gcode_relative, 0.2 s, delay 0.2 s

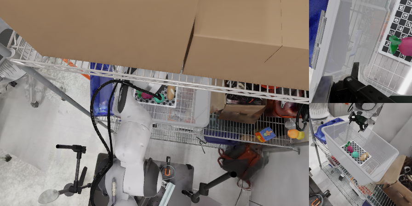R 751 110 280, 6 37 -93, 35 -88 -33, 87. Camera 324 -40 1328, 28 5 -96, 17 -99 0

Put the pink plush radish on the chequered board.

G91 G1 X-0.3 Y0.0 Z0.3 A0.0 B0.0 C0.0 S87.6
